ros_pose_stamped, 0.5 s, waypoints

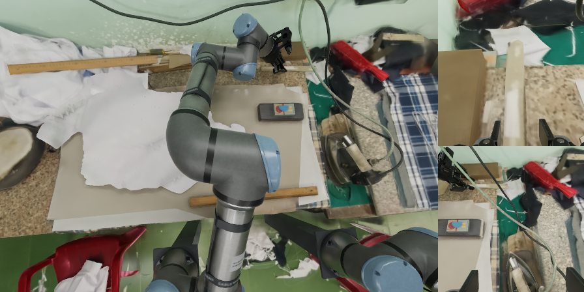R 370 -378 420, 48 -2 -87, -3 -100 0, 88. L 775 -202 26, -2 -70 -71, -100 2 0, 43. Camera 291 159 748, 20 -6 -98, -9 -100 4
right_pose: {position: {x: 0.3703, y: -0.3781, z: 0.4197}, orientation: {x: 0.968, y: -0.017, z: 0.250, w: 0.005}}
right_gripper: {position: 0.0876}
left_pose: {position: {x: 0.7755, y: -0.2015, z: 0.0257}, orientation: {x: 0.648, y: -0.661, z: 0.264, w: 0.270}}
left_gripper: {position: 0.0430}

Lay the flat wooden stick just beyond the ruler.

left_pose: {position: {x: 0.7815, y: -0.1975, z: 0.0195}, orientation: {x: 0.645, y: -0.666, z: 0.261, w: 0.269}}
left_gripper: {position: 0.0431}
